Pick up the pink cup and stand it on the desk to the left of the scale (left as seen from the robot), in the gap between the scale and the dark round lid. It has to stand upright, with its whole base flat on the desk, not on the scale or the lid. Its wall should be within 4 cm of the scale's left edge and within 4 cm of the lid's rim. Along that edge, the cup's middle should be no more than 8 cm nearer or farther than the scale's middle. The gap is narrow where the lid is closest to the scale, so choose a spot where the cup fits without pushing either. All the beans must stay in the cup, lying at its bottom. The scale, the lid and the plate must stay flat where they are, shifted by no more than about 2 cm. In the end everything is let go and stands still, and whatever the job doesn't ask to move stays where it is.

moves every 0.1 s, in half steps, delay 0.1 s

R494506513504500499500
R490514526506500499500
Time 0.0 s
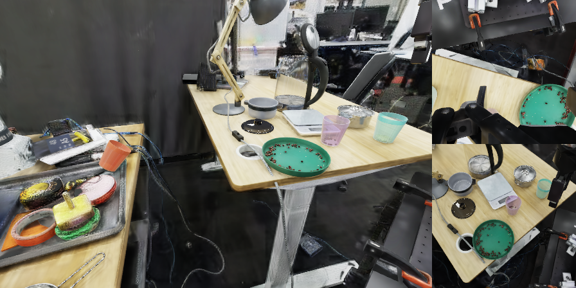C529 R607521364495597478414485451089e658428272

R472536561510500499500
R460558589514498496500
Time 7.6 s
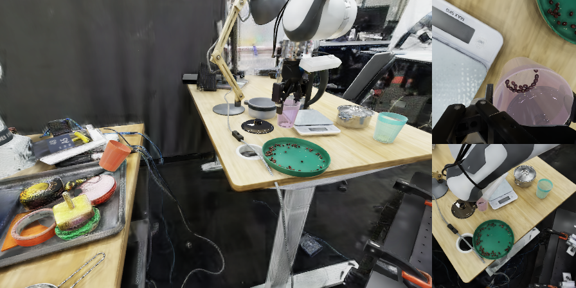C529 R558565419500600499415500448075e605431335

R502496500
R502496498
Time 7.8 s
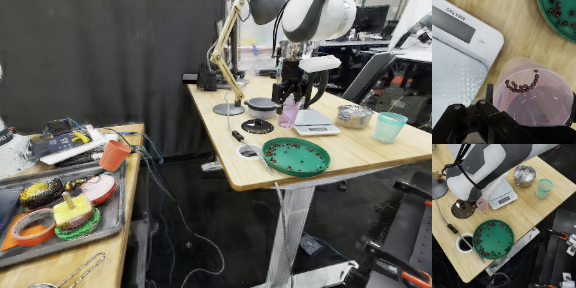C529 R559565419500600499414500448075e605431335

R502496498
R501498496
R501498496
R501498496
R501498496
R501498496
R501510496
R501522494
R501536496
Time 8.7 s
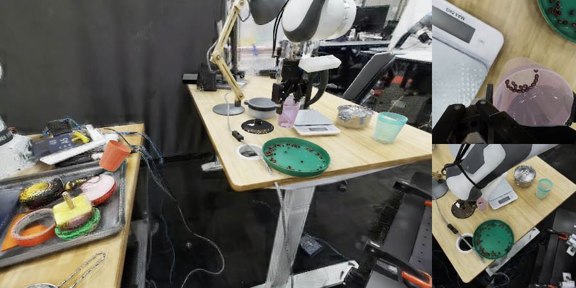C529 R559566419500600499414499449075e605432335

R500548498
R496548503
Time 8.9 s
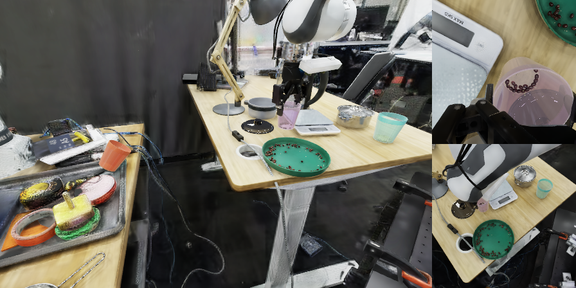C529 R559568417501600498414499449075e604432335

R495544507
R493532509504496501490
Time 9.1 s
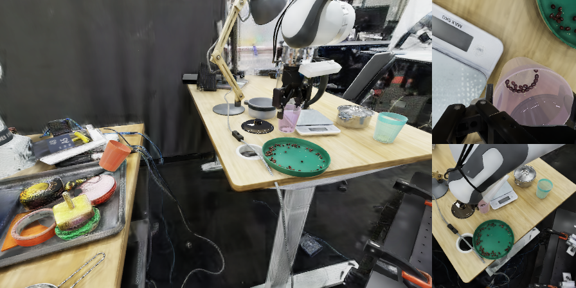C529 R560570417501600497414500450075e603433336

R491522509504496501490
R491514509505496503490
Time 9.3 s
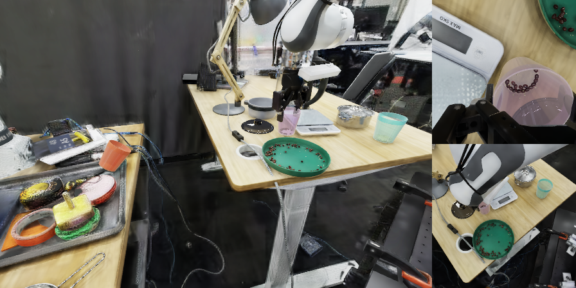C529 R560572417501600497414500450075e603433337

R492510511507496503490
R492510511507496503490
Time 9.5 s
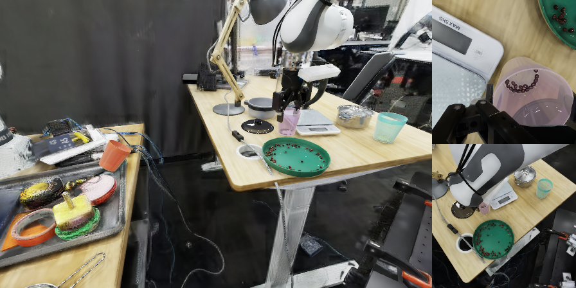C529 R560572417501600497414500449075e602434337

R492510511505496503490
R495512507
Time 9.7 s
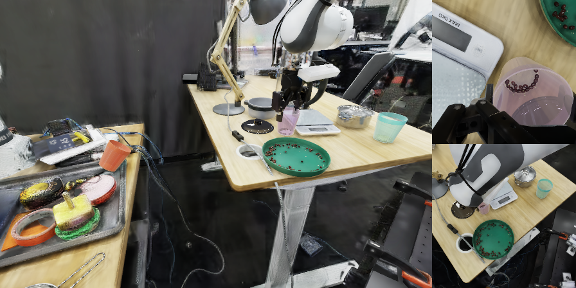C529 R559572418501600499414500449075e602434337

R499510504
R501506504
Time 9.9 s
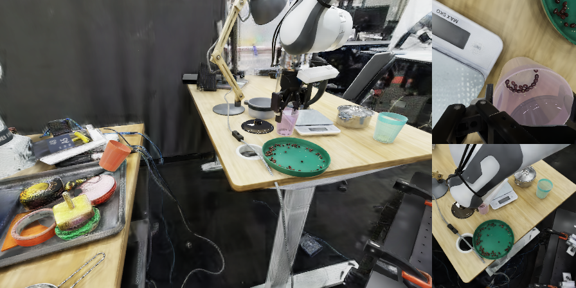C529 R558573418500600499415500448075e602434337

hold
hold
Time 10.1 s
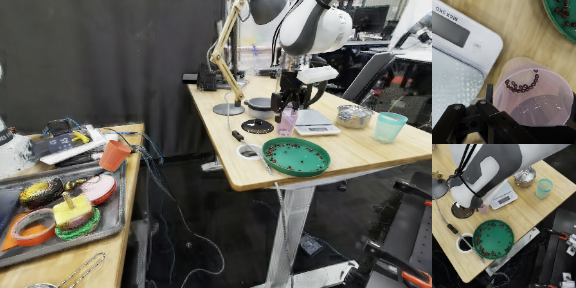C529 R558573418500600500415500448075e602434337

hold
hold
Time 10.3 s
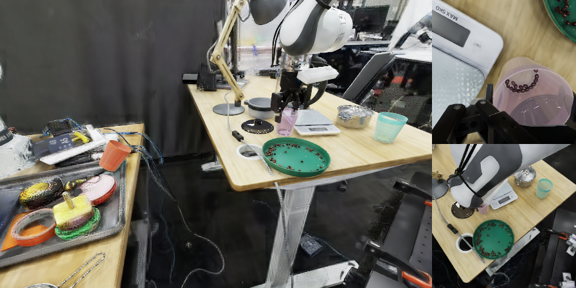C529 R558573418500600500415500448075e602434338

hold
R502502500500500498515
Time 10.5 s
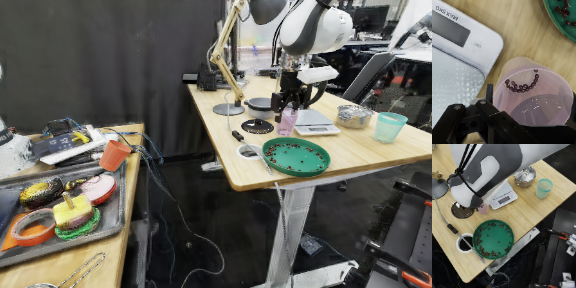C529 R558573418500600500415499448075e602434338

R502502500500500498515
R502502500500500498515
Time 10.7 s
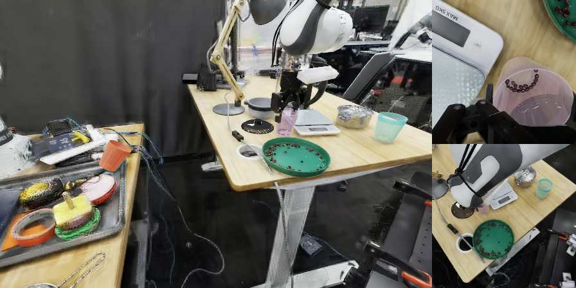C529 R558573418500600499415499448081e602434338

R502500500500500500509
R500476500
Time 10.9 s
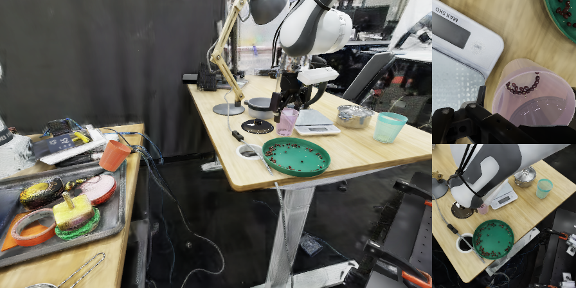C529 R559574418500600499415500448089e602435338

R498452502
R498410500
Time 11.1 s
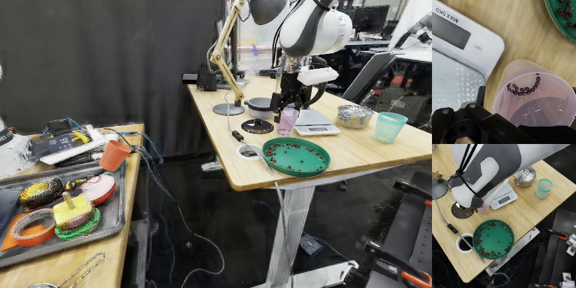C529 R559573418500600499415500448089e602434338

R500372498
R505372493
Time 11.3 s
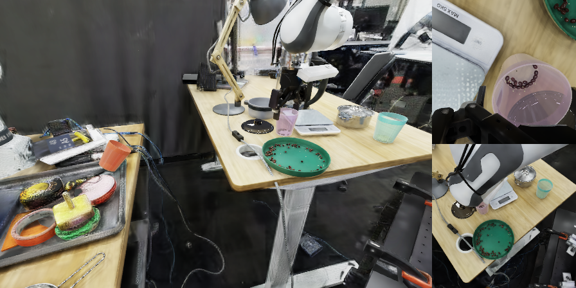C529 R557568420498600500415499448089e604432336

R509386491
R512426486499502494500
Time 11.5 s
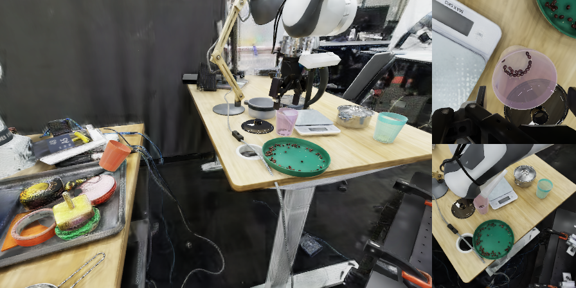C529 R557559420497600500415498447089e607430333

R512458486499502492500
R512480486497502492500
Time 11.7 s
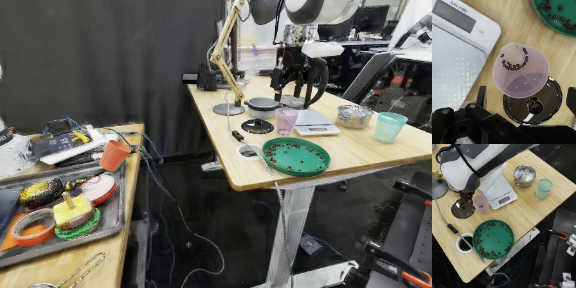C529 R557555420497600501415498447089e609428331

R512488486497504492500
R510488488497504492500
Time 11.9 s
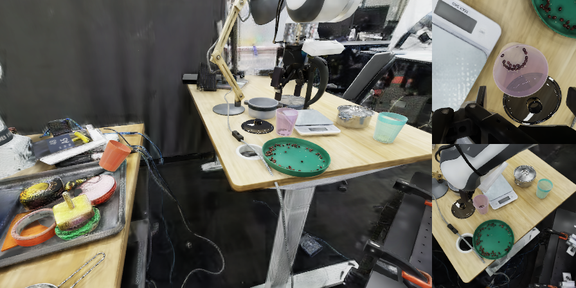C529 R557555420497600500415498447089e609428331

R510488488499504492500
R507486491499502494500
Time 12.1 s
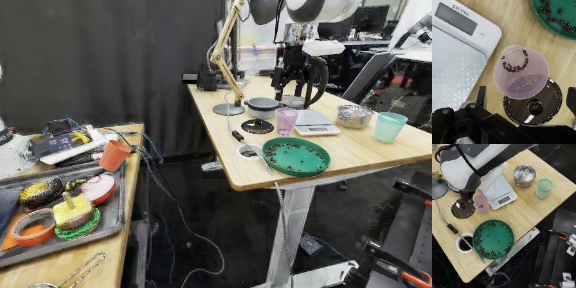C529 R558555419499600500415499447089e609428331

R503486493
R501488496
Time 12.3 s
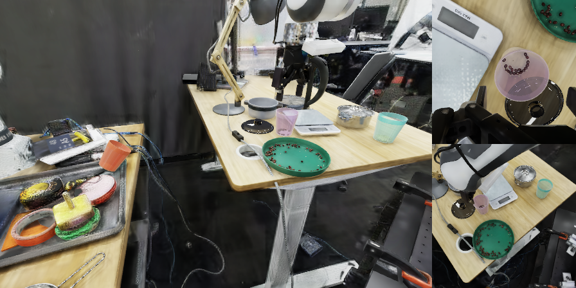C529 R558554418500600500415500447089e609428330

R502494500
hold
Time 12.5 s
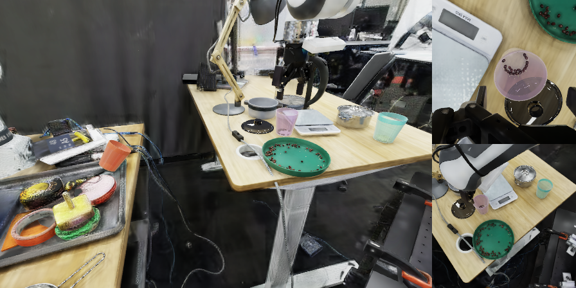C529 R558553418500600500415500448089e609427330

hold
hold
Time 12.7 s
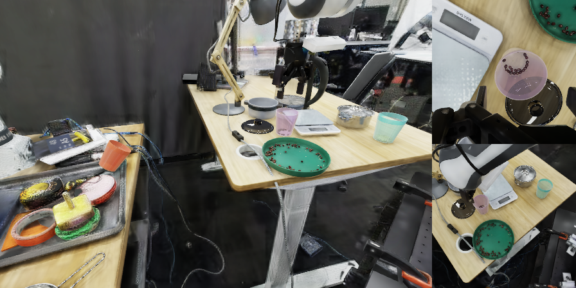C529 R559553418500600500415500448089e610427329

hold
hold
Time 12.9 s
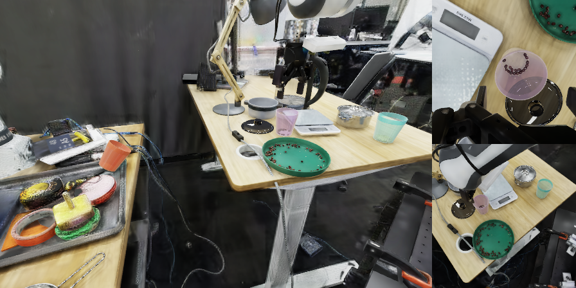C529 R559553418500600500415500448089e610427329

hold
hold
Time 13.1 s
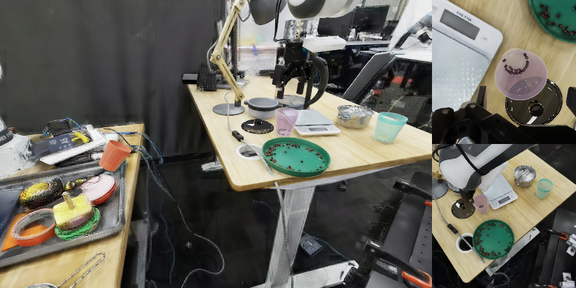C529 R559553418500600500415500448089e610427329

hold
hold
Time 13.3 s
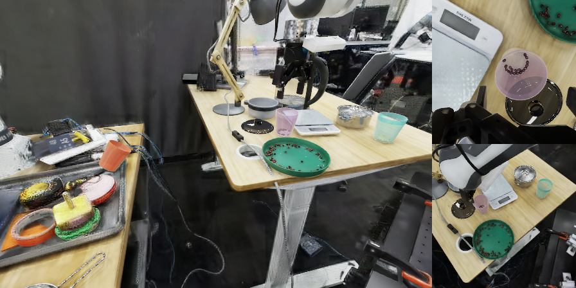C529 R559553418500600500415500448089e610427329

hold
hold
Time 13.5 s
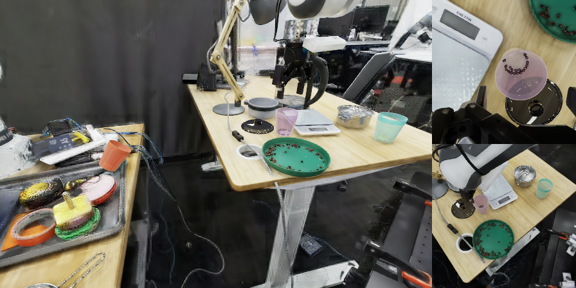C529 R559553418500600500415500448089e610427329

hold
hold
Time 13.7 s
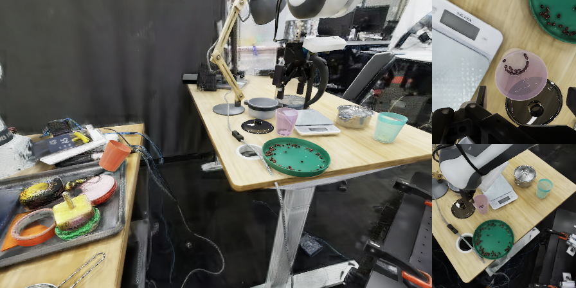C529 R559553418500600499415500448089e610427329

done
